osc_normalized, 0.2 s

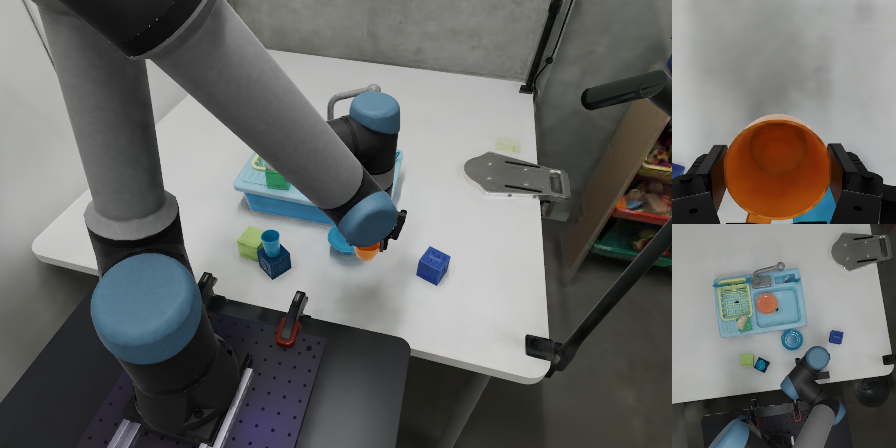R 350 -198 161, 0 0 -100, 0 100 0, 52. Camera -228 -294 792, 68 19 -71, 26 -96 0

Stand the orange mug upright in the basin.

[0.039, -0.006, 0.003, 0.003, 0.002, 0.031, 0.72]
